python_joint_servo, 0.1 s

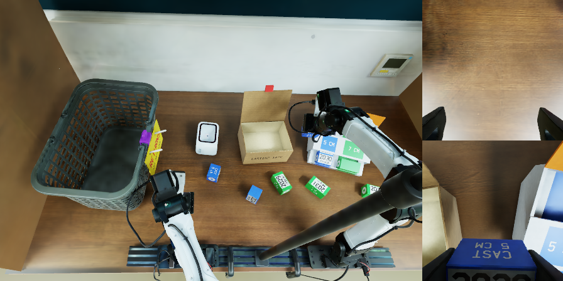R joints 10 99 82 -44 10 15, 433 -202 183, 50 -9 -86, -10 -99 4, 57. L joints 24 41 29 -54 9 22, 166 294 104, 42 1 -91, 2 -100 0, 75. Camera -119 211 940, 54 -3 -84, 0 -100 4
right.servo_j([0.171, 1.733, 1.425, -0.761, 0.178, 0.254])
right.gripper.move(0.057)
left.servo_j([0.414, 0.716, 0.498, -0.939, 0.158, 0.385])
left.gripper.move(0.075)

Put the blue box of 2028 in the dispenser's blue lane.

right.servo_j([0.101, 1.733, 1.382, -0.687, 0.157, 0.211])
right.gripper.move(0.052)
left.gripper.move(0.076)
